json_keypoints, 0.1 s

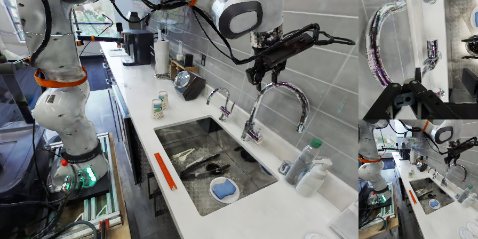R 670 -150 563, 42 1 -91, -90 10 -42, 61. Camera 127 -585 811, 34 75 -57, 92 -38 5
{"arm": {"points": [619.0, -151.8, 671.2, 706.3, -154.4, 579.5, 633.4, -146.4, 545.5]}}

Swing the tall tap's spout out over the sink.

{"arm": {"points": [678.2, -162.9, 682.4, 765.1, -161.8, 590.5, 692.2, -159.8, 556.7]}}
